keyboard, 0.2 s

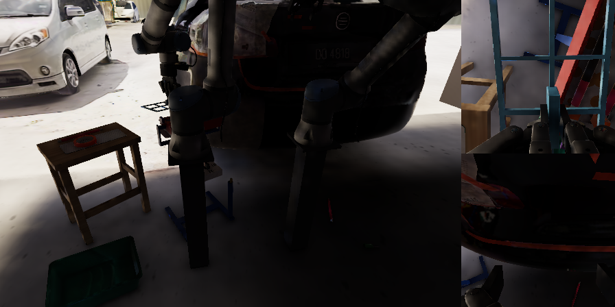R 321 65 1361, -8 87 48, 98 -1 19, 88. L -286 403 1230, -3 100 -7, 79 -2 -62, 12. Camera 1096, 0 49 87, 100 0 0

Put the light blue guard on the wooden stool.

L> a54 f5 w5 q9 x12
